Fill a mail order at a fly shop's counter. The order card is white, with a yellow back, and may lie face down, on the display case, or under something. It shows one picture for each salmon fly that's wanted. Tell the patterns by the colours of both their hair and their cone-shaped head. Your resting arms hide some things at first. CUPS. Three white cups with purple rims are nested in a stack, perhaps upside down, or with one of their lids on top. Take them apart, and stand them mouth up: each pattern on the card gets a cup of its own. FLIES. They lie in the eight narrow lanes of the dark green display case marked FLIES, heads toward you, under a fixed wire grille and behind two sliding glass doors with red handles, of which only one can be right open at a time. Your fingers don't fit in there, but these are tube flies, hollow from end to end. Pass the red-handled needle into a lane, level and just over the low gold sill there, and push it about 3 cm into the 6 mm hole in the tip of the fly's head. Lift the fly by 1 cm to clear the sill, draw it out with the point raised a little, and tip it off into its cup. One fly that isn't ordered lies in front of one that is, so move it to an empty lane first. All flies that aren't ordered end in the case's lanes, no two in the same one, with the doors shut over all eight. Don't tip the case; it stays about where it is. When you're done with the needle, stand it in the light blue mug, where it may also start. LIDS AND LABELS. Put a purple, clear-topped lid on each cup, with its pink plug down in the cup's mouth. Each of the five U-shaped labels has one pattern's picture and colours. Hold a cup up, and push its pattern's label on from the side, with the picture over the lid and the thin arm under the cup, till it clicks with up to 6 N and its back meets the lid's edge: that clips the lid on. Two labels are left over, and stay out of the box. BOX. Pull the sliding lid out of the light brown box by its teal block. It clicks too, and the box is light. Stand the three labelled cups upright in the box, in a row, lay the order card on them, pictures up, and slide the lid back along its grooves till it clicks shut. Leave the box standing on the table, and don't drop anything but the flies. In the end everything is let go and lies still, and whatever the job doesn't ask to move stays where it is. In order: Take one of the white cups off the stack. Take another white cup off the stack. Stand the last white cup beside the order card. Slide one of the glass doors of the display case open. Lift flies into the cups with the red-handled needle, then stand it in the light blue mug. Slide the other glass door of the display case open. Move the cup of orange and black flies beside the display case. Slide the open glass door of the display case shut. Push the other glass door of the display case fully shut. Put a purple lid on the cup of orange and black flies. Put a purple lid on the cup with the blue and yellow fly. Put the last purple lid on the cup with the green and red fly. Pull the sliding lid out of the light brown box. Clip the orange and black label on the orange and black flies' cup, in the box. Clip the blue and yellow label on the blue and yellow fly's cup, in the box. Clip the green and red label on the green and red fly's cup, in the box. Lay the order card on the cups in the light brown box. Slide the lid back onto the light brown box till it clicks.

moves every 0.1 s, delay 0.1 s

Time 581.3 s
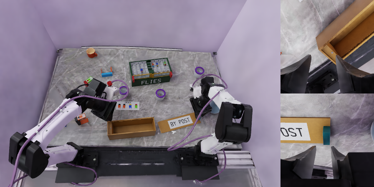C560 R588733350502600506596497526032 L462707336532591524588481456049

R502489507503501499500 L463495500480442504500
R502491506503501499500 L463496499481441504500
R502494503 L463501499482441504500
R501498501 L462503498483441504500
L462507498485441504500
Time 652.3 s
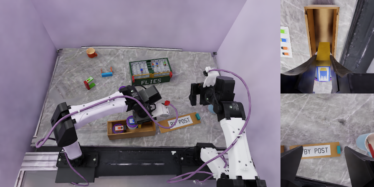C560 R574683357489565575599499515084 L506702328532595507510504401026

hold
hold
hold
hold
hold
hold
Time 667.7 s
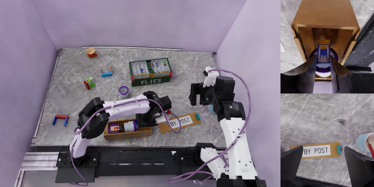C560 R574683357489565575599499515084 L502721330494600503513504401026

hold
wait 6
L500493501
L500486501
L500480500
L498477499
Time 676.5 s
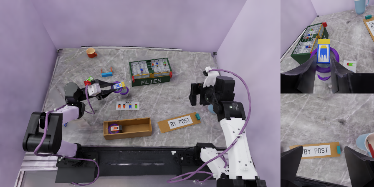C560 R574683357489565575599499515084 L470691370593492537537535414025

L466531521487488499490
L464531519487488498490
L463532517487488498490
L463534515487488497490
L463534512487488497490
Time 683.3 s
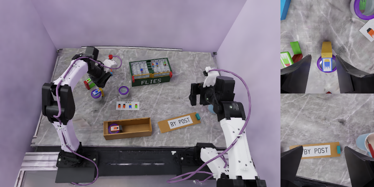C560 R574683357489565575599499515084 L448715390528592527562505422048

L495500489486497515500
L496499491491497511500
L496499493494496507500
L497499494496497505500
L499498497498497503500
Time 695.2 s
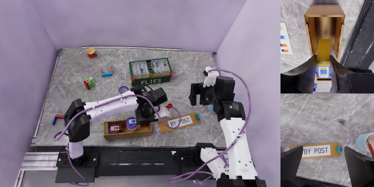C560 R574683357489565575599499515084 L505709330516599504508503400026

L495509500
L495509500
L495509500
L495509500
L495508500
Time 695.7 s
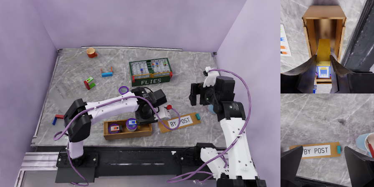C560 R574683357489565575599499515084 L505712330516599504508503400026

L494509500
L495509500
L494509500
L495509501
L495509501
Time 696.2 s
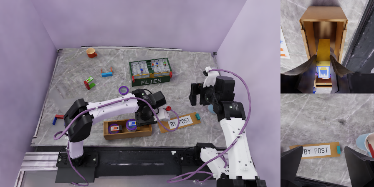C560 R574683357489565575599499515084 L505715330516599504508503400026

L495508501
L494507500
L494504500
L494503500
L494502500
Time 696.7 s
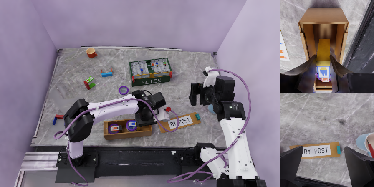C560 R574683357489565575599499515084 L505717330517598505508503400026

L493502500
L494501500
L496498501
L499497501
L500497501
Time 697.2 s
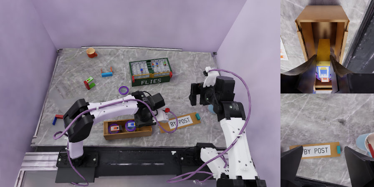C560 R574683357489565575599499515084 L504718330516599505508503400026

hold
hold
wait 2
L499504500
L498506501500499500490
L498508501
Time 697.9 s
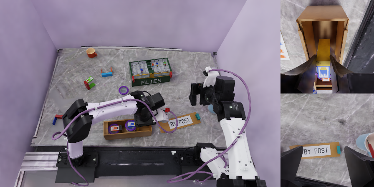C560 R574683357489565575599499515084 L504717330516599505507504400026

L498508502
L499507503
L500508503
L499509503
L499509503
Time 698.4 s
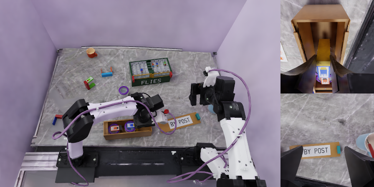C560 R574683357489565575599499515084 L503721329516599504507503400026

L499507504
L499507504
L499508504
L499507503
L497506502
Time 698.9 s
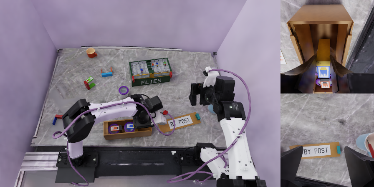C560 R574683357489565575599499515084 L502724329516599505507503400026

L496504503
L494502502
L493500503
L494499502
L493500502
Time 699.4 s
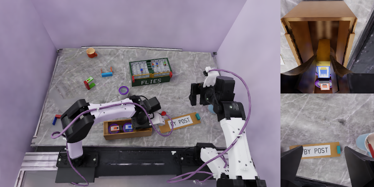C560 R574683357489565575599499515084 L500725329516599505507504400026

L495501502
L496502502
L496501502
L496502501
L496501501
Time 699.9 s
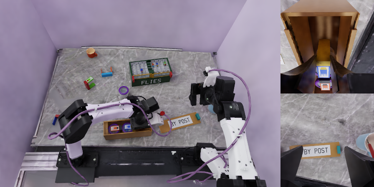C560 R574683357489565575599499515084 L499726329517598506507504400026

L496501501
L496501501
L496501501
L497501501
L497501500
L497501499
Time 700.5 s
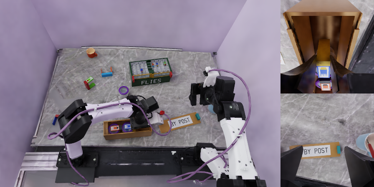C560 R574683357489565575599499515084 L499726330518598506508505400026

L497501499
L497501498
L497501498
L497501498
L497501499
L497501499
L498501499
L500500500
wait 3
L500500500500500500514
L500500500500500500511
L500500500500500500510
L504500501
L506500502
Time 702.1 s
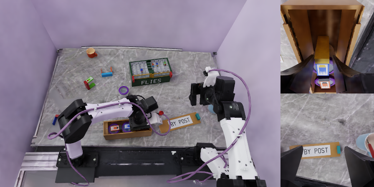C560 R574683357489565575599499515084 L497726329515599504508503400037

L506500502
L505500502
L505500502
L505500502
L505500501
L503500501
hold
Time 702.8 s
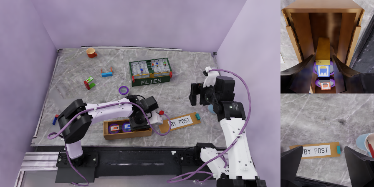C560 R574683357489565575599499515084 L498726330517598505508504400036

hold
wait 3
L500493499
L499486499
L499478499
L500470500
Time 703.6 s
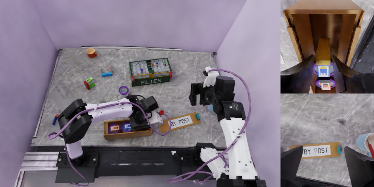C560 R574683357489565575599499515084 L498725330516599505508504400036

L499456501501500499514
L496446500501499499514
L479453497500498499511
L465465493500496500500
L450481490499495502500
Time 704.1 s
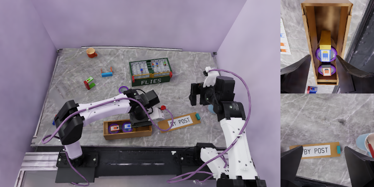C560 R574683357489565575599499515084 L497711330520598507509506401050

L444493490498494503500
L445499491498494504500
L448501498498494503500
L450500504499493502500
L450500508499492501500
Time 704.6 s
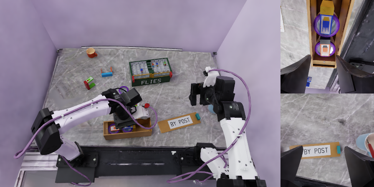C560 R574683357489565575599499515084 L479709329518598509518506402050

L463500505498495501500
L467500510498495501500
L469500515497494501500
L463502521497492501500
L470502515497494501500
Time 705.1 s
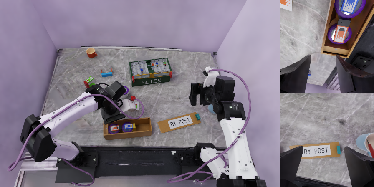C560 R574683357489565575599499515084 L464708335516598512531507405050

L474502515496495500500
L475502518496494500500
L471501524496492499500
L477501522497493500500
L480497524498494498500
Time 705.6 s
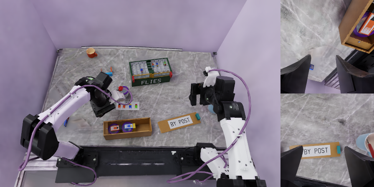C560 R574683357489565575599499515084 L450710345512598513546506411050

L481496527499494498500
L475495533499492497500
L480497527498493498500
L482498527498494498500
L483498529498494497500
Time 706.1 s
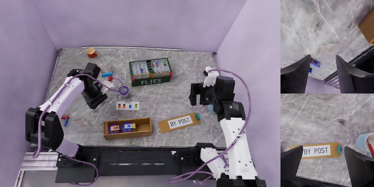C560 R574683357489565575599499515084 L441709355510598515556506417050

L479498535499493497500
L482498528499494497500
L484499529499495498500
L487499532499496497500
L484500540499494497500
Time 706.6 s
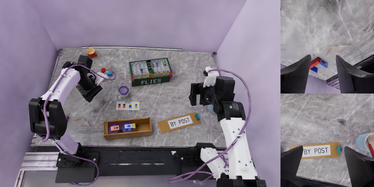C560 R574683357489565575599499515084 L434710365510598516563506422050

L486502531498495497500
L488503530498496498500
L491502532498497498500
L489501539499497497500
L488504539498496497500
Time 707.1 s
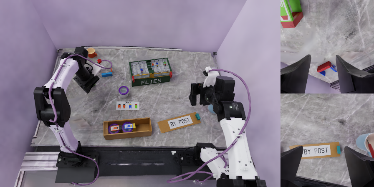C560 R574683357489565575599499515084 L428711382509598518569507428050

L489505531497497497500
L493503524497498497500
L498502515497499497500
L499501511497499497500
L499501509497499497500
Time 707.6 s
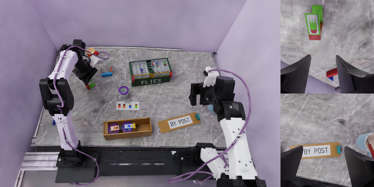C560 R574683357489565575599499515084 L424712392508598518571507430050

L498502510497499497500
L498503508497499497500
L498503505497499497500
L499502505497499497500
L499501506498499497500
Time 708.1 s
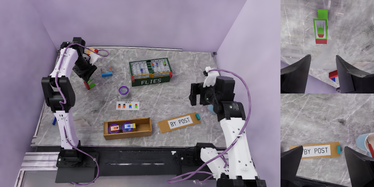C560 R574683357489565575599499515084 L423713396508598517572506431050

L499501507498499497500
L499502504498499497500
L500503502497499497500
L501502500497500497500
L502502499498500497500
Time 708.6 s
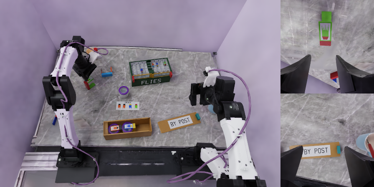C560 R574683357489565575599499515084 L423713399508598517573506431050

L502502499498500497500
L502502498498500497500
L502502498498500497500
L501501499
hold
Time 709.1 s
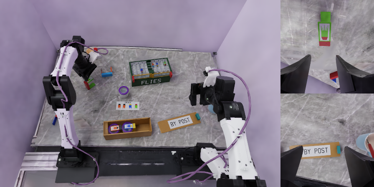C560 R574683357489565575599499515084 L423713398509598516573505431050

hold
hold
hold
hold
hold
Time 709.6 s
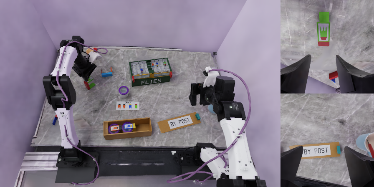C560 R574683357489565575599499515084 L423713398510598515573503431050

hold
L500511500
L500520500
L499522500
L499523500
L499518503
L499518503
L499514502
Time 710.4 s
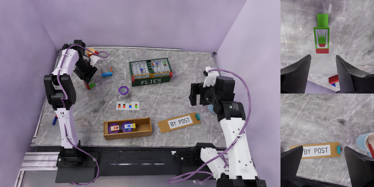C560 R574683357489565575599499515084 L423720398511599513573502431050

L499511503
L499509503
L499511501
L499512500
L499513499
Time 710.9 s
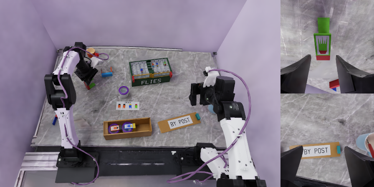C560 R574683357489565575599499515084 L423725398511598515573502431050

L499510500
L499507500
L499505500
L499505499
L499505498
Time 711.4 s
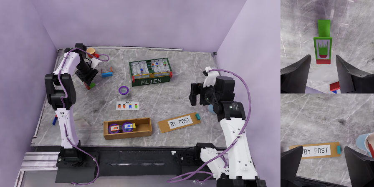C560 R574683357489565575599499515084 L423726399511598515573503431050

L499504498
hold
L499498501
L499497501
L499497500
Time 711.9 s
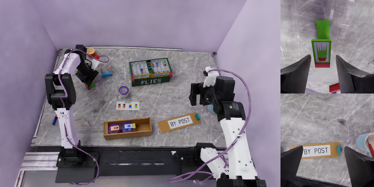C560 R574683357489565575599499515084 L423728398511598515573503431050

L499497500
L500497499
L500497499
L500497499
L500496500
L500496500
L500496500
L500496500
L500497500
hold
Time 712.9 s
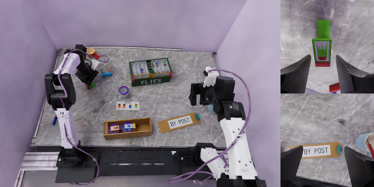C560 R574683357489565575599499515084 L423727398511598516573503431050

hold
hold
L500501500500500500460
L500501500500500500460
L500501500500500500460
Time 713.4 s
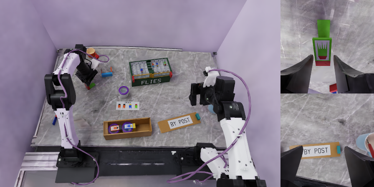C560 R574683357489565575599499515084 L423727398511598516573503431026

L500501500500500500475
L500501500500500500475
L500501500500500500475
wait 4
L500485500
L500470499
L504459496499495500490
L508453496501490500490
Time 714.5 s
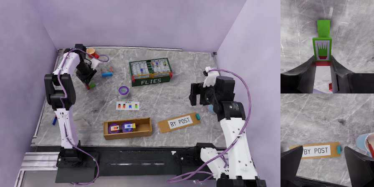C560 R574683357489565575599499515084 L423725398511598515573503431026

L515466488500480500490
L519479480499472500490
L527491475499461499490
L532501472498453499490
L534504476500446499490
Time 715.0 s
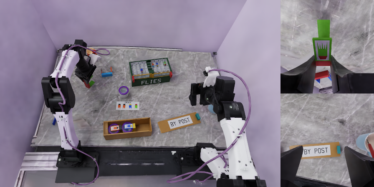C560 R574683357489565575599499515084 L429715390505599516590503456026

L534504480502442499490
L534504482504440500490
L533503482504439500490
L533503482504438500490
L533504482504438500490
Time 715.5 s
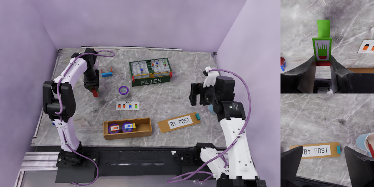C560 R574683357489565575599499515084 L441717379495599514599504511026

L532505481504438501490
L532506480503438501490
L528505483503442501490
L524505484502447501490
L513503490501461502490
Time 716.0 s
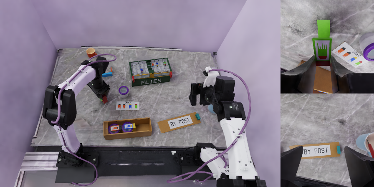C560 R574683357489565575599499515084 L455719370487599509572503569026

L504502495501475503490
L498501498500485503490
L496501499500492504490
L496501498499495503490
L496501497499497503490
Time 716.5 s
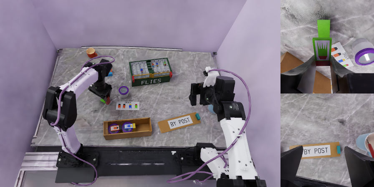C560 R574683357489565575599499515084 L458720369485599507552502585026

L497500497499498503490
L498500498
hold
hold
hold
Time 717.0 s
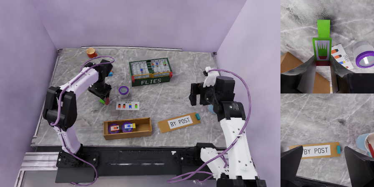C560 R574683357489565575599499515084 L457720368482598506550504587026

hold
L501500502
L501500502
L501500502
L501500502
L501500502
hold
L501506501
L501511501
L501515501
L500515501
L500517499
L499518498
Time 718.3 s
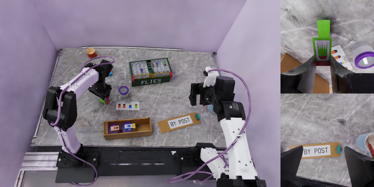C560 R574683357489565575599499515084 L458721369482598508550502587026

L499520498
L499521497
L499521498
L499518498
L499515498
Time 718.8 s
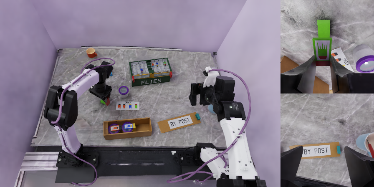C560 R574683357489565575599499515084 L458724369482598508550502587026

L499512498
L498511497
L498511496
L498511496
L498510496
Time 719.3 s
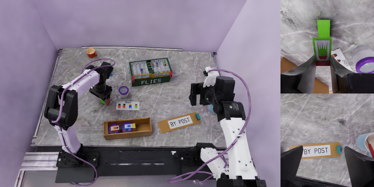C560 R574683357489565575599499515084 L458725369482598508550502587026

L499506498
L499502500
L500500500
L500500500501501499524
L501500500501501499524
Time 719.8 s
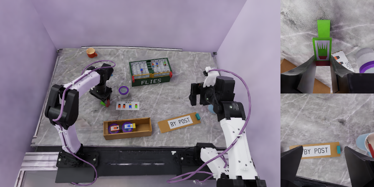C560 R574683357489565575599499515084 L457727369482598506550504586026

L500500500500501499523
L501497501
L501497501
L502497501
L502497501
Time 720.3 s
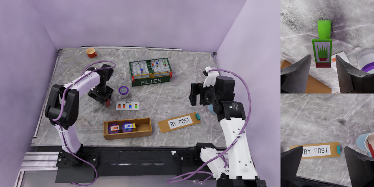C560 R574683357489565575599499515084 L457728368482598506551504586049

L502497501
L502497501
L501497501
L501497501
L501497501
L501497501
hold
